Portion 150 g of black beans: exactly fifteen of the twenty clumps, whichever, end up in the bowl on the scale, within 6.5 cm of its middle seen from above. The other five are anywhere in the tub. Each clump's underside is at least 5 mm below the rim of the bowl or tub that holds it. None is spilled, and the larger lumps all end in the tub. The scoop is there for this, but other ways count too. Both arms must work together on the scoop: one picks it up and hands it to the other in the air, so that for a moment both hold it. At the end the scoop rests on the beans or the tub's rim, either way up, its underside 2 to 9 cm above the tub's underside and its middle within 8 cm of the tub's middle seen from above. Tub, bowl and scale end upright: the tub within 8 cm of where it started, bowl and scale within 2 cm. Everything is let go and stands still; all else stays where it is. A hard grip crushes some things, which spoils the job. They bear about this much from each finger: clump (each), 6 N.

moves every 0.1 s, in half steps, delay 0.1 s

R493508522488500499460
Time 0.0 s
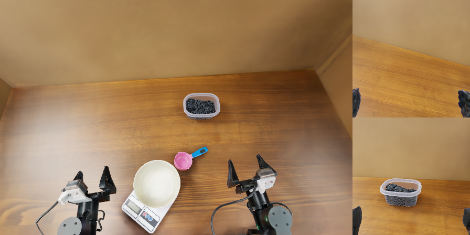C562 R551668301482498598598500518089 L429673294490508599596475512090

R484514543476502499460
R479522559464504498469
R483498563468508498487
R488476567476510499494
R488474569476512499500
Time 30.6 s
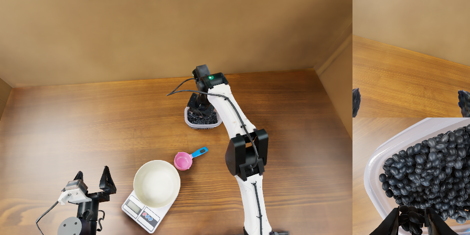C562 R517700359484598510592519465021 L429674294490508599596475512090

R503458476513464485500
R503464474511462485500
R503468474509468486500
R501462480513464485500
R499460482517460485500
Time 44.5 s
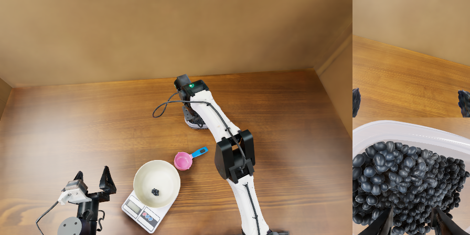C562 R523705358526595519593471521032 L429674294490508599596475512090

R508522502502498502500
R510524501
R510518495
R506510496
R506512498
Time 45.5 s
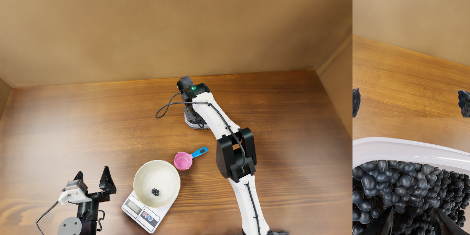C562 R524710361525594522593471521032 L429674294490508599596475512090

R504520496
R504520496
R504520496
R504518496
R504518496
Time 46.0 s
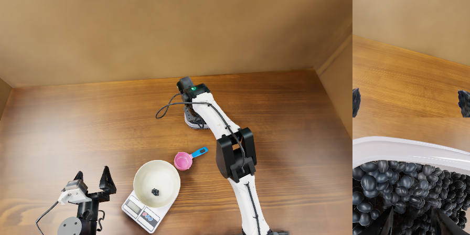C562 R524710361524594522593471521032 L429674294490508599596475512090

R504516496
R504512494
R504512494
R504510494
R504510496
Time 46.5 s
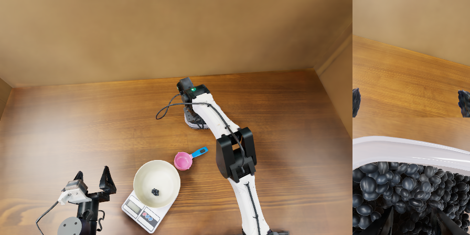C562 R524711362524594522593471521032 L429674294490508599596475512090

R504508496498502502489
R504508496498502502489
R508508496498502500494
R510508499
R510506499
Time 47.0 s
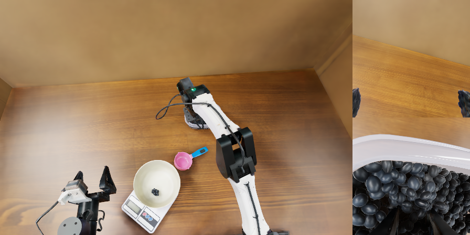C562 R523712361523595522594472522022 L429674294490508599596475512090

R510508499
R508500500502502498500
R508490502
R506478502506502500500
R506466504508502500500
R503452512514502503500
R499438520518502505500
R497420520520502505500
R493402522522502505500
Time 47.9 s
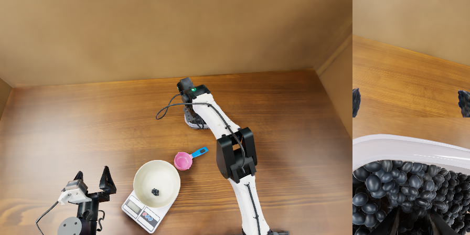C562 R523711361523595522594473522022 L429674294490508599596475512090

R488396507515508515500
R482392493507514526500
R477402481502518534500
R471414482502520540500
R471424480502518538500
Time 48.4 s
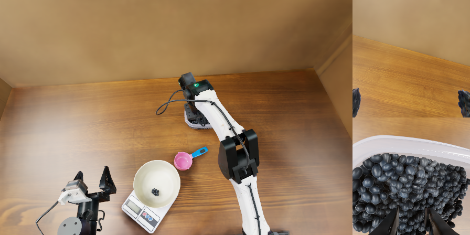C562 R523704360518596520596479517022 L429674294490508599596475512090

R471432484502514532500
R473434485505512528500
R475436485503512526500
R477438481501512526500
R479442479501512526500
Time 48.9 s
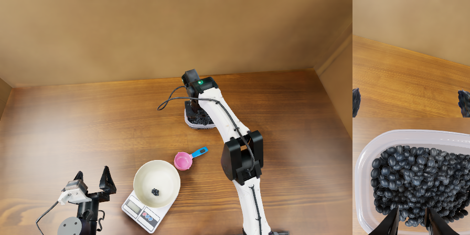C562 R520701358506598517599492510022 L429674294490508599596475512090

R479440481501512528500
R483444481501510522500
R487450483501508516500
R489458485501506512500
R491460485503504510500
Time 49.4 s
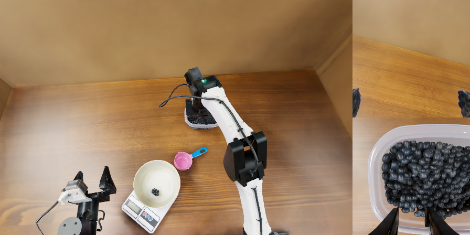C562 R518698357499599515600501505022 L429674294490508599596475512090

R491458487503504510500
R493458486504502508500
R492460494504502508500
R494474496
R496494498
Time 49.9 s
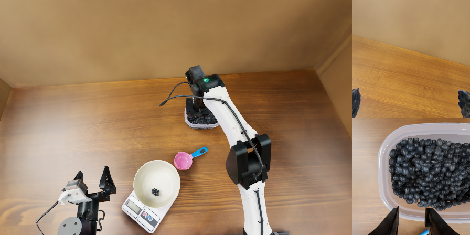C562 R518693355495598517600504504022 L429674294490508599596475512090

hold
hold
hold
hold
R501502514505488488515
R505506524509478478515
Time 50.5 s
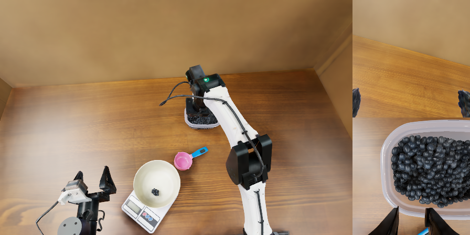C562 R517693355494599516600505504025 L429674294490508599596475512090

R509514526508468466508
R517536517500462456500
R516548509497458450500
R514546509497456450500
R513540511498464460500
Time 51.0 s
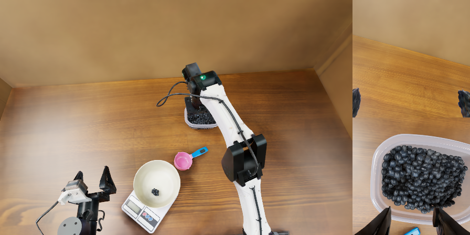C562 R520692358507598520597489519036 L429674294490508599596475512090

R513536513498474470500
R513536511497482476500
R511540511495484480500
R510542509495486482500
R506538508495488484500
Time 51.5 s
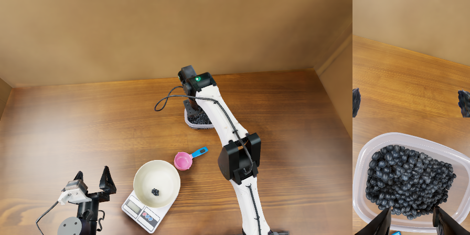C562 R522695359518596521592477531036 L429674294490508599596475512090

R504532504495490486500
R502528504497492488500
R502526502497492490500
R500526502497494490500
R502526500497494490500
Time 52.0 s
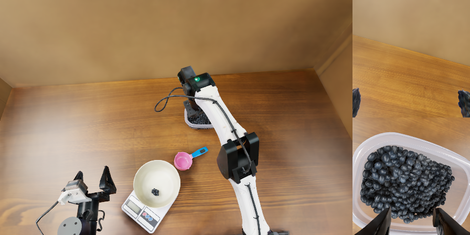C562 R522696360519596521591475532036 L429674294490508599596475512090

R500524502496494492500
R498516498496496494500
R496508500
hold
R498496502
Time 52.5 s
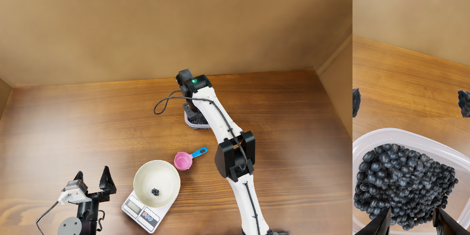C562 R523699360523595519589472535036 L429674294490508599596475512090

R500496500
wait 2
R505512490496500500496
R509526480492500500500
R511536483492500498500
R510530495
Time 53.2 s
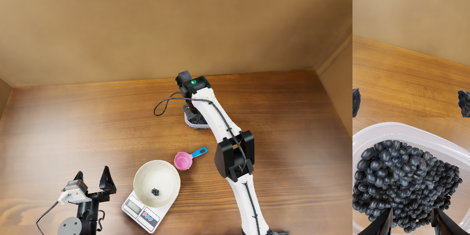C562 R523703358524596517589471536033 L429674294490508599596475512090

R510518507502500502500
R512522507502502502500
R514524503
R514524501
R514516499
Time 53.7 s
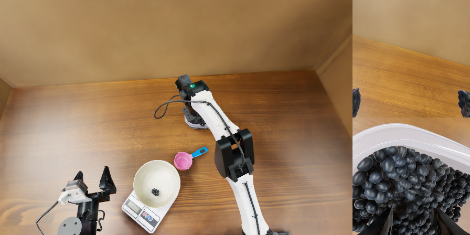C562 R522708360524595518588471537033 L429674294490508599596475512090

R514518499498500502500
R516522501
R516520499
R518518501500502502500
R516522503
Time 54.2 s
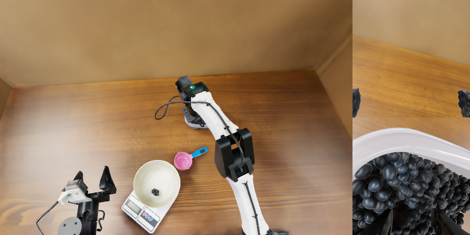C562 R522710361523595520588471537033 L429674294490508599596475512090

R518518499
R516510501
R516510501
R516510501
R516510501
R514510501
R512510497
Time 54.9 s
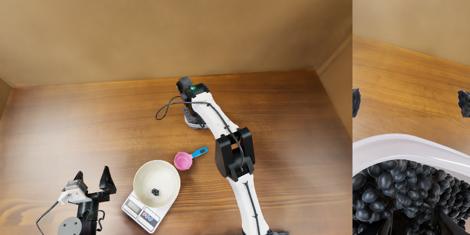C562 R523711362523595520588471537033 L429674294490508599596475512090

R508510494
R506508496
R504502496
R504500498
R504500498
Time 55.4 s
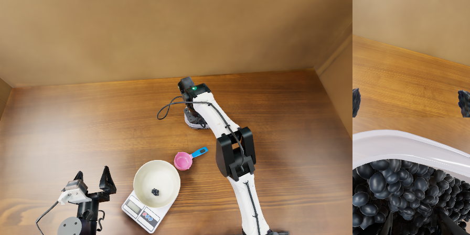C562 R524712361522596520589472537033 L429674294490508599596475512090

hold
R502500498500502500488
R502500498502502500488
R502498500502502500494
R498494502
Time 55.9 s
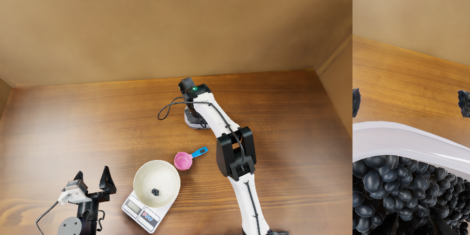C562 R524713361522596519589472537022 L429674294490508599596475512090

R500492502
R498492502
R498484504504500500500
R498478506506500500500
R496466508508500502500
R496454508510500503500
R491440516516500505500
R489428523520500507500
R487418521520500507500
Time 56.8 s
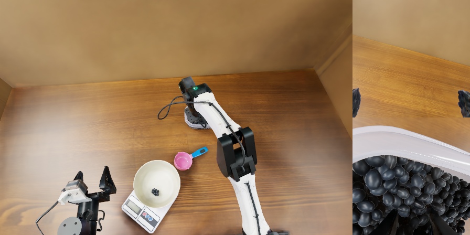C562 R524711361522596520589472536022 L429674294490508599596475512090

R485414519518500505500
R482418507511508513500
R476420499509516521500
R469430488504524530500
R463434484504530536500
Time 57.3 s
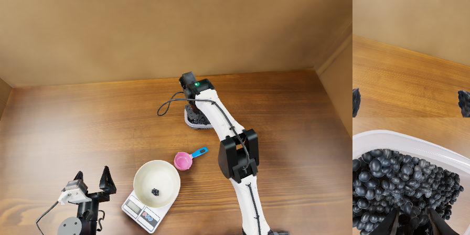C562 R524704360520596520591474532022 L429674294490508599596475512090

R466440492506524532500
R466444494506524530500
R468448490505522528500
R469454488503520528500
R472456491505516524500
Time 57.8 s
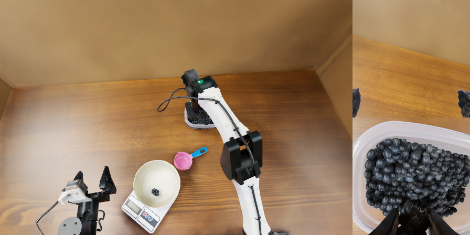C562 R521700357510598516597487519022 L429674294490508599596475512090

R469456486503520528500
R465458484502526534500
R469464488502522530500
R474466495503514522500
R478470499503508516500
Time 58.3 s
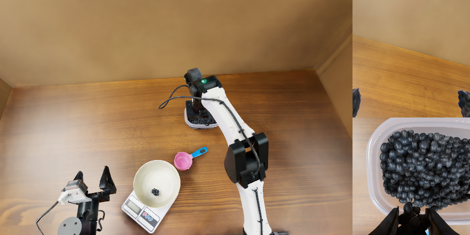C562 R519697354500599514600499507022 L429674294490508599596475512090

R480474501505504512500
R482474503505502510500
R484474503506502508500
R486476503506500508500
R488480503506500506500
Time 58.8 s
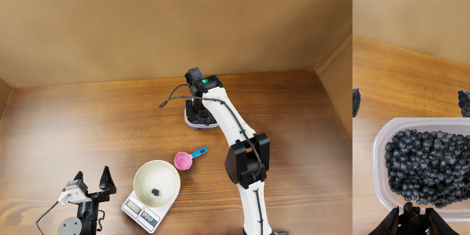C562 R518695354497599514600503504022 L429674294490508599596475512090

R492486504
R496494502
hold
R498504500
R500504500
R500504502
R500504500
hold
R500504502
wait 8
R487492487
R473480473
R462470456
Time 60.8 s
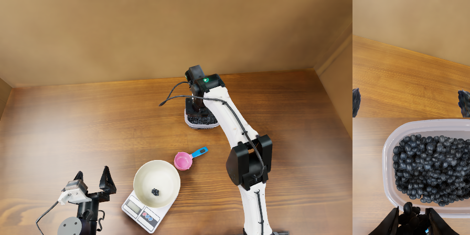C562 R516693354494598517600505503022 L429674294490508599596475512090

R455460442496498500500
R457450434
R461448434498502500500
R465448434
R468454430496502498500
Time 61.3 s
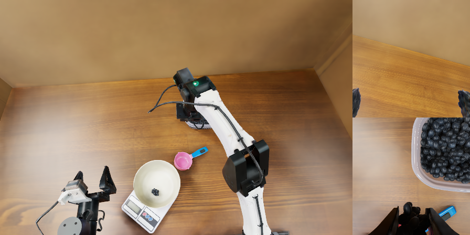C562 R507687346493599515600506505022 L429674294490508599596475512090

R470460428494502496500
R470464430494502496500
R468462432496504496500
R468456432
R465454434500504498500
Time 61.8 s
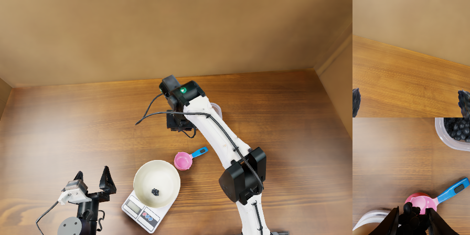C562 R499683333495600508600504505022 L429674294490508599596475512090

R468456432
R470464432500504498500
R470468432500504498500
R472476428498504496500
R472484428496504496500
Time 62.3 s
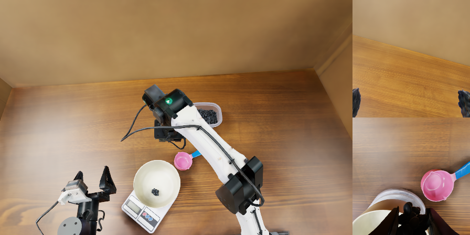C562 R490678321495600506600505504022 L429674294490508599596475512090

R474488427496504496500
R476490427496504494500
R478492423494504494500
R480492421494504494500
R486504421492504492500
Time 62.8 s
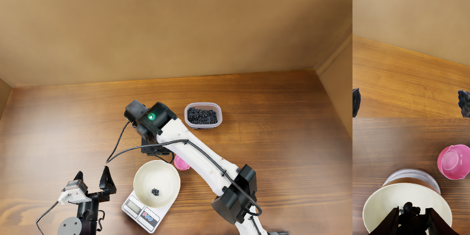C562 R482677308497600503600503504022 L429674294490508599596475512090

R492514421491504489500
R499534434493504490500
R503548446495504490500
R504556460496502494500
R504556468498502494500
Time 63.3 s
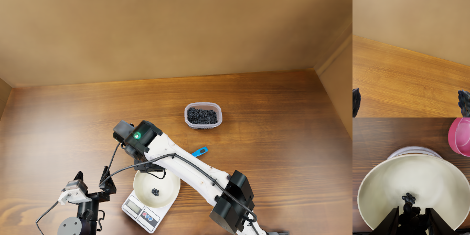C562 R478684297502600499600498503022 L429674294490508599596475512090

R505554472
R505544474
R507538474
R505528480
R503522482
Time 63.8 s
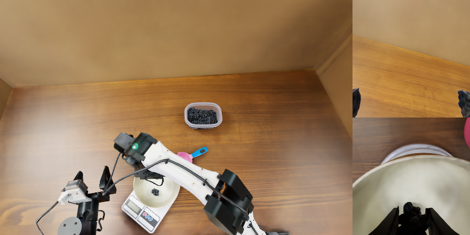C562 R477696294503600498600497502022 L429674294490508599596475512090

R501520486500498500500
R503522484
R507522484
R505524484500498498500
R503526482
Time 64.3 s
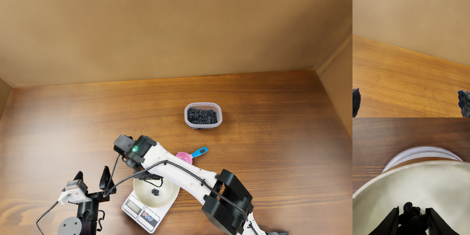C562 R475699295500600500600500502022 L429674294490508599596475512090

R507524480
R509516482
R511514485498500494500
R513516485496500494500
R513514485498498494500
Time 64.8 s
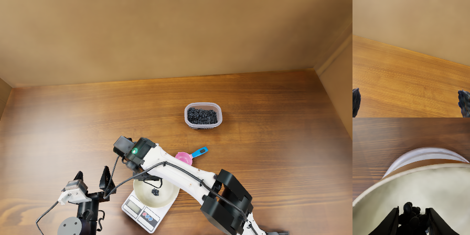C562 R474700294500600500600500502022 L429674294490508599596475512090

R509510486
R504504492
hold
R502496502
R502496504
